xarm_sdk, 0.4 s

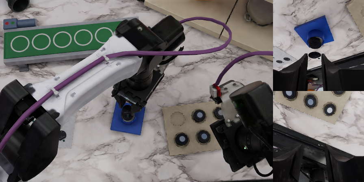R 172 -197 117, 28 17 -94, 51 -86 0, 43. L 279 31 78, -1 0 -100, -53 -85 1, 23. Camera 23 18 853, 35 0 -94, 3 -100 1
right.set_servo_cartesian([172.3, -196.7, 116.7, -179.9, -19.2, 30.8])
right.set_gripper_position(429)
left.set_servo_cartesian([278.5, 31.0, 78.4, 179.6, 0.2, -31.7])
left.set_gripper_position(231)

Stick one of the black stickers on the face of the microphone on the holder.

right.set_servo_cartesian([172.3, -196.6, 116.7, -179.9, -19.1, 30.8])
right.set_gripper_position(436)
left.set_servo_cartesian([277.3, 32.1, 65.2, 179.6, 0.1, -31.5])
left.set_gripper_position(129)
